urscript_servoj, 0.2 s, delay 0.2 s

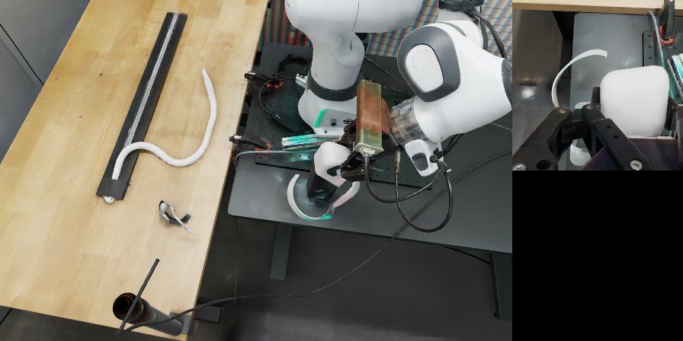R joints 101 -32 27 -173 -22 124 -46, 237 27 185, 5 -58 -81, -100 -6 -1, 57. Camera 645 -53 887, -44 -9 -89, -21 98 0
servoj([1.7675, -0.5516, 0.4693, -3.0161, -0.3901, 2.1652, -0.7977])
rq_move(91)

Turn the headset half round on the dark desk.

servoj([1.7750, -0.5757, 0.4701, -3.0161, -0.3932, 2.1524, -0.8000])
rq_move(208)
